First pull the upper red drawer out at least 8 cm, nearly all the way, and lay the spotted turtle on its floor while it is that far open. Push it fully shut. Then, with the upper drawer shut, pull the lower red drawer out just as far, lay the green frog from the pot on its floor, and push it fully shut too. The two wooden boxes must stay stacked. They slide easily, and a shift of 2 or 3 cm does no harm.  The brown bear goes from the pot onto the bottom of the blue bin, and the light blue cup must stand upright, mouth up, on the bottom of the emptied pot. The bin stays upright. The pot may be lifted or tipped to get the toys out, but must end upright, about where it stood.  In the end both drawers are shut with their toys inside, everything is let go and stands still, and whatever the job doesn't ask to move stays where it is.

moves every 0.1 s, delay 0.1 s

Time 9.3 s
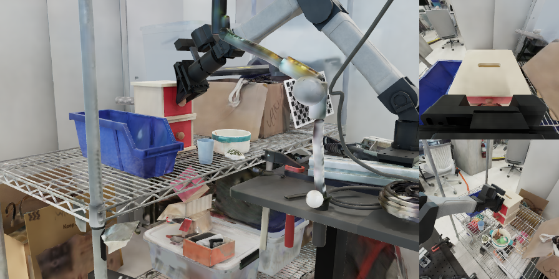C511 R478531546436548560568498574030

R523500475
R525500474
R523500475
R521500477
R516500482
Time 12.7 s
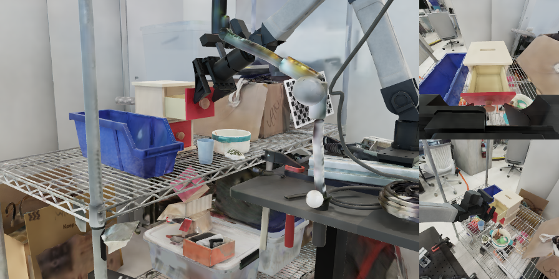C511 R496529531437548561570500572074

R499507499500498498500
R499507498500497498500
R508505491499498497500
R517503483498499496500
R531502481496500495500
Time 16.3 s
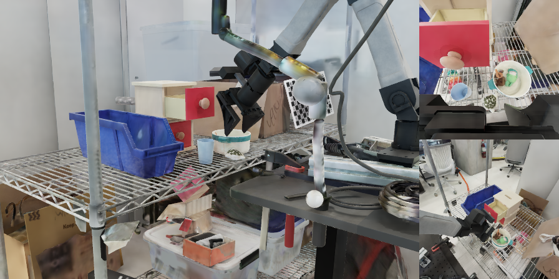C511 R519552528451571551571499570074

R498522502500499499500
R499532500499499497500
R501533499498499496500
R501521499
R499514501
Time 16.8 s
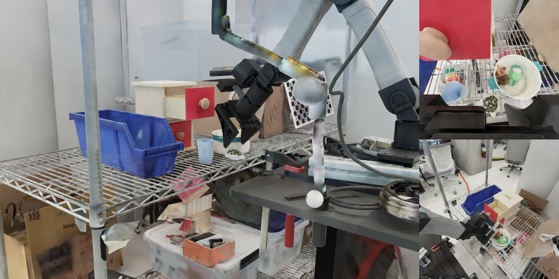C511 R519563528453573549571498571074

R498510502
R498512501
R500510500
R501509499
R500507500
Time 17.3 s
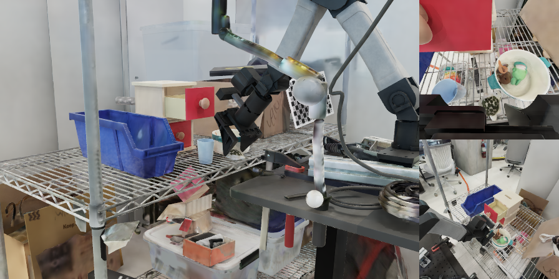C511 R518568529452573549571498571074

R500507500
R501509500
R501509499499500498500
R500507500
R499503501
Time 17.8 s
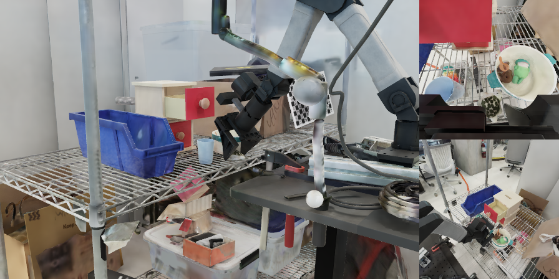C511 R519571528453573549570498571074

R498499502
R498499502
R498499502
R498499502
R498499502
R498499502
R498499502
R498499502
R498499502
R498499502
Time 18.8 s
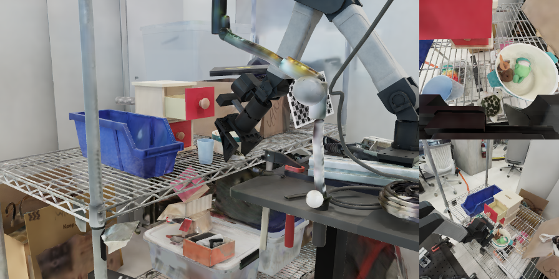C511 R519571528453574549570498571074

R498499502
R498499502
R498499501
R499499501
R499499500501500501460
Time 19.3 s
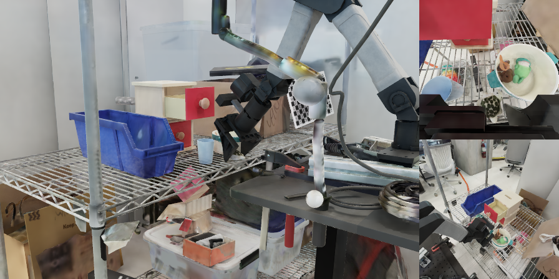C511 R518571529454574549570497571074

R500499499501499501460
R498499497500499502467
R502499500500500501480
R502499499500500500481
R502499499500500500481
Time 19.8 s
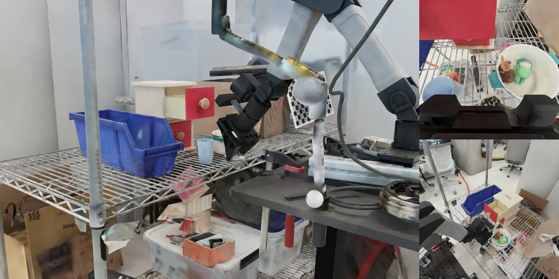C511 R518571529453573549570498572048

R498487503502501503490
R495475506504501505490
R495467497503499503490
R496458489501497502490
R498451485501497501490
R499449484501497501490
R498448483501497501490
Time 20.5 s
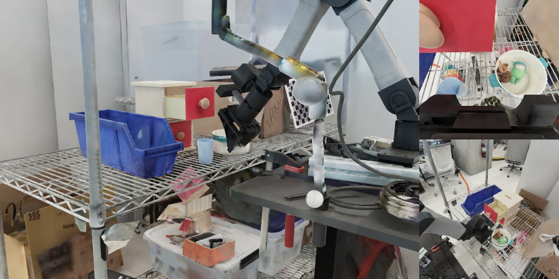C511 R519561527454575547569497572048

R497446484501497502490
R491434490503499504490
R484422496504500506490
R479432502506500508490
R474426507507501510490
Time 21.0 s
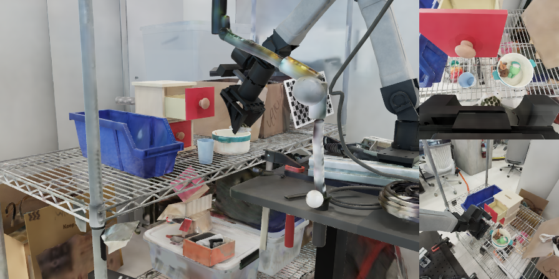C511 R520544522455577545568497574048

R478426505505502507490
R473430505503501505490
R466432507504500505490
R462432511504500506490
R463440512503500505490
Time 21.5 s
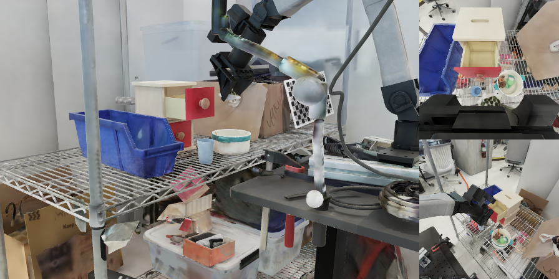C511 R511521525453575546568497573048

R464453514502500503490
R465460515502500503490
R465467515502500503490
R466472514502500503490
R476481508502500503490
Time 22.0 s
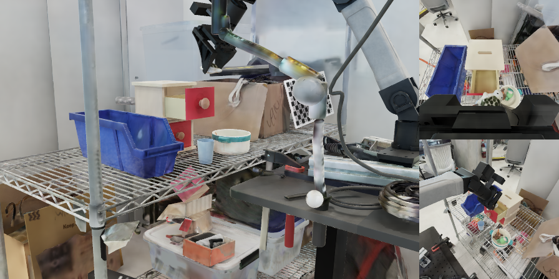C511 R498506534452574547568497573047

R478494506501500503490
R480502504
R479506505
R484506502
R487504499
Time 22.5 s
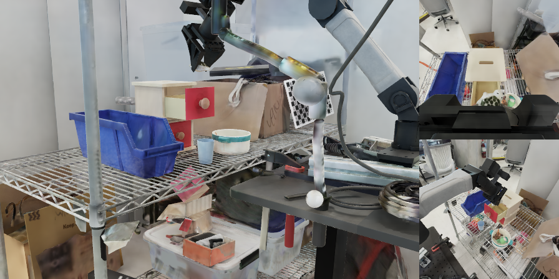C511 R492508538451573547568498573047

R489501498
R490500497
R490501497
R489502498
R490504497
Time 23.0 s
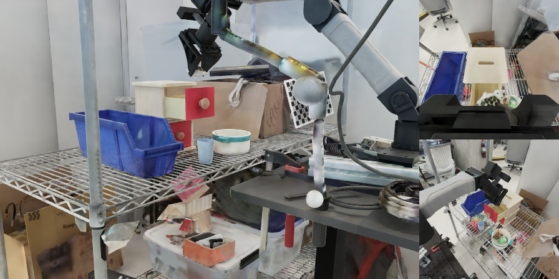C511 R490511540451573548568498573047

R489505498
R490502497
R491498496
R492495496
R493494495
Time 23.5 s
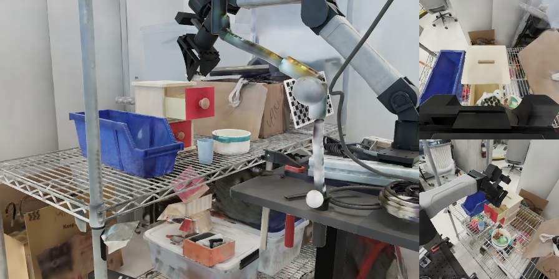C511 R489514540452574547568498573047

R493494495
R493494495
R494495495
R495495497
R498497499
hold
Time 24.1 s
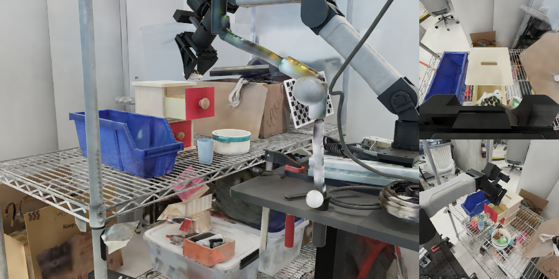C511 R487512539450573547568499574047

R501500501
R502502501
R502503501
R502503500
R502503500
R502503500
R502503500
R501503500
R501503500
R501503500
R501503500
R501502500
R501503500
R501502500
R501502500
R501502500
R499510501499500498490
R496518502
R495523504498500498490
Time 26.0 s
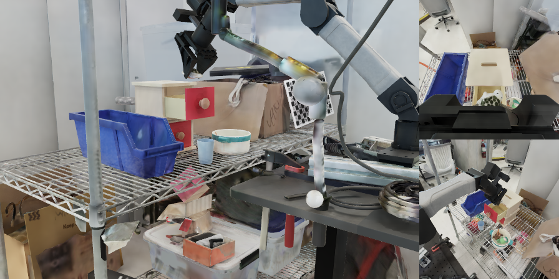C511 R487514539451573547568498573047

R494522505
R495519505499500500490
R495517504499500500490
R495518504
R493520506
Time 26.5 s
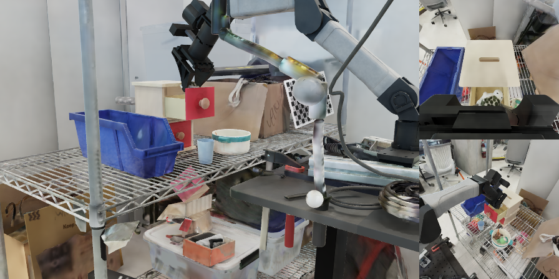C511 R485523540453575546568498573047

R490518508501500501490
R488514509502499503490
R490505508502499503490
R493502506502500503490
R493503506502500502490
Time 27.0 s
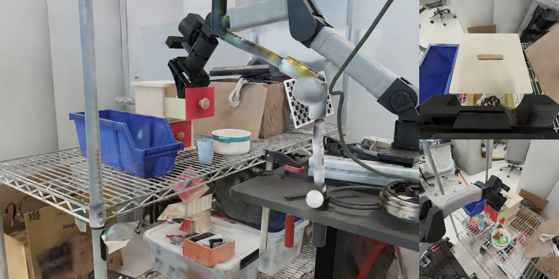C511 R482531542453575546568498573047

R493504506502500502490
R495506505
R494504505
R494502505
R495504504
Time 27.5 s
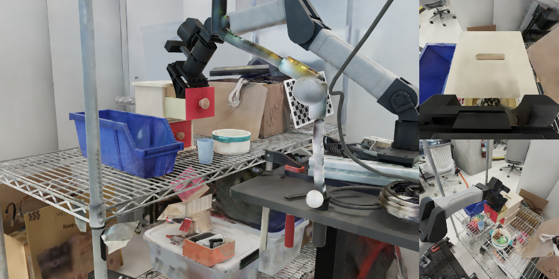C511 R481533543452574547568498573047

R495505504
R497503502
R498501502
R498499501
hold
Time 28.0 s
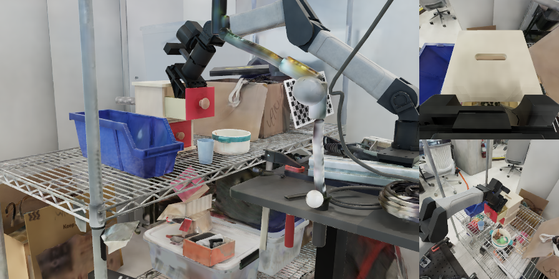C511 R480535544452574547568498573047

hold
hold
hold
hold
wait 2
R500501500499499500515
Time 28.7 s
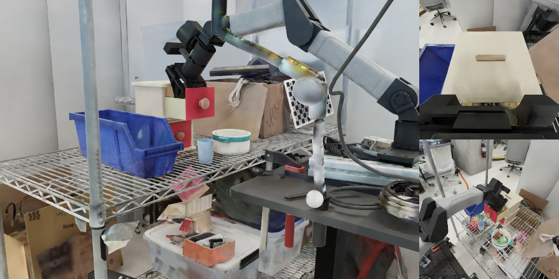C511 R480535544451573548568498573047

R500501500499499500515
R500500500500499500513
hold
hold
hold
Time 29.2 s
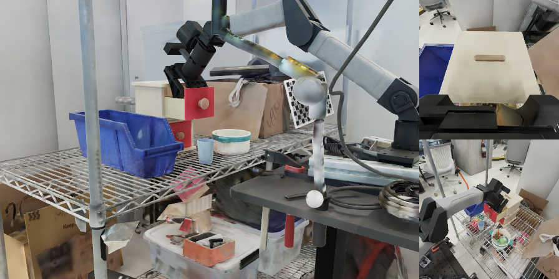C511 R480535545452573548568497573061

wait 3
R499481501502500503500
R498463502504500506500
R502456498503500505500
R506450495503501504500
R507440492504501505500
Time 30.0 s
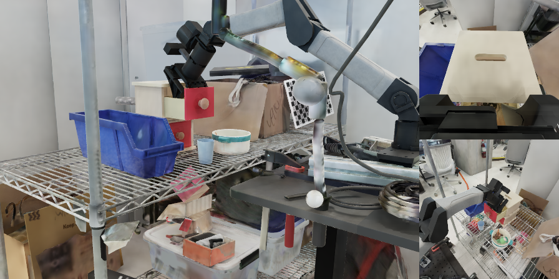C511 R481535543453575546568497574061

R506430492506501508500
R506419490508501511500
R507417487509501512500
R512423483510500513500
R519430478511500512500
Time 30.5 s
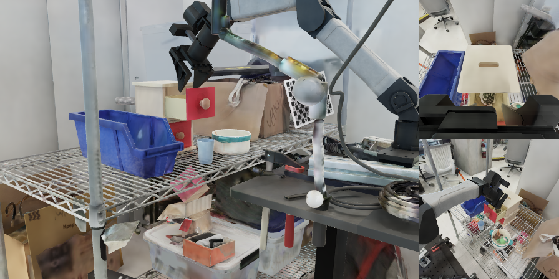C511 R484517541447568550568498574061

R525445472510501511500
R527455471510501511500
R529471470509501510500
R531482471509501509500
R524500478506501506500
